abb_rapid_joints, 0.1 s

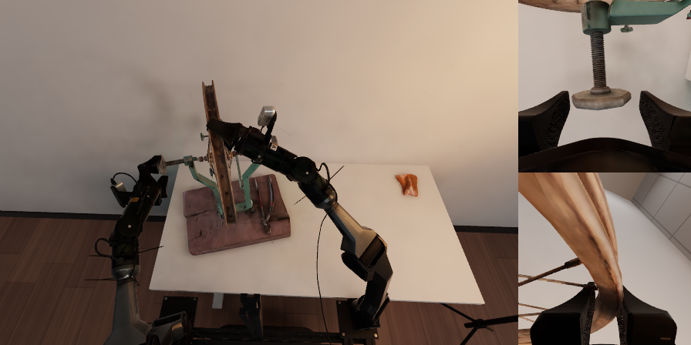R joints 42 108 -130 74 24 5, 343 106 606, 40 86 32, -44 -13 89, 18. L joints 10 67 -65 -53 25 -36, 387 297 404, 96 -18 -21, -21 4 -98, 74. Camera -93 33 1041, 57 -4 -82, -9 -100 -2
T_ROB_R: MoveAbsJ [42.3,107.9,-130.3,74.0,23.5,5.4], vmax, fine, tool0;
T_ROB_R: g_MoveTo 18.4;
T_ROB_L: MoveAbsJ [10.2,67.3,-65.1,-52.6,25.4,-35.6], vmax, fine, tool0;
T_ROB_L: g_MoveTo 73.9;

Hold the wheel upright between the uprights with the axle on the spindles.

T_ROB_R: MoveAbsJ [42.5,108.1,-130.7,71.1,23.6,8.2], vmax, fine, tool0;
T_ROB_R: g_MoveTo 0.0;
T_ROB_L: g_MoveTo 72.6;
